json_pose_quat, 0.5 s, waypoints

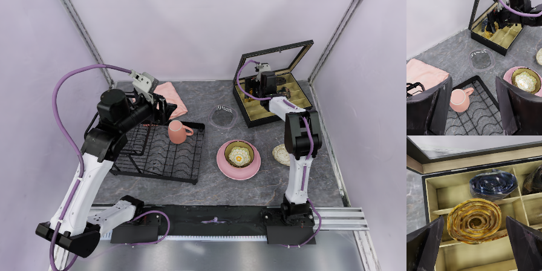R 593 -224 105, 87 8 -49, 10 -99 1, 84. L 288 146 404, 78 -60 -19, -61 -79 0, 56. Camera -161 11 969, 50 2 -87, 1 -100 -2
{"right": {"position": [0.593, -0.224, 0.105], "rotation": [0.020, -0.863, -0.048, -0.503], "gripper": 0.084}, "left": {"position": [0.288, 0.146, 0.404], "rotation": [0.207, 0.731, -0.248, 0.601], "gripper": 0.056}}

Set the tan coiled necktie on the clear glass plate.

{"right": {"position": [0.602, -0.225, 0.062], "rotation": [0.014, -0.869, -0.026, -0.494]}, "left": {"position": [0.288, 0.145, 0.404], "gripper": 0.057}}
